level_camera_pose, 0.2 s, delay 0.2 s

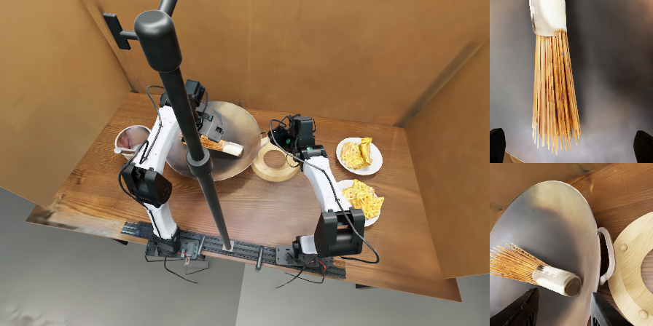R 108 720 553, -45 56 70, 77 64 -2, 34. L -166 709 550, 9 95 29, -32 30 -90, 79. Camera 984, 0 86 51, 100 0 0
R527680388455556570577564498034 L459677387509595529468530410079

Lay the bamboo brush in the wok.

L458675387510595531469533411080
